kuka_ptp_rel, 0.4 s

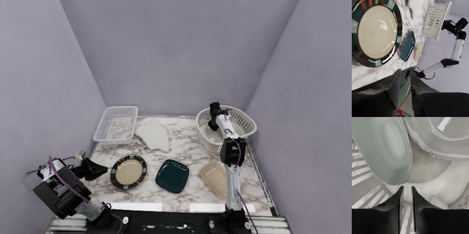R joints 4 140 134 -58 20 53, 560 -293 105, 43 -30 -85, -77 -62 -16, 15. L joints 55 84 52 -76 62 22, 198 349 167, 63 -62 -46, 33 -32 89, 19. Camera -127 -23 902, 71 1 -71, 3 -100 2

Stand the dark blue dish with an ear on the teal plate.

R: PTP_REL {A1 -0.11, A2 0.11, A3 -0.49, A4 0.64, A5 -0.02, A6 0.46}
R: GRIP(16.1)
L: GRIP(17.6)
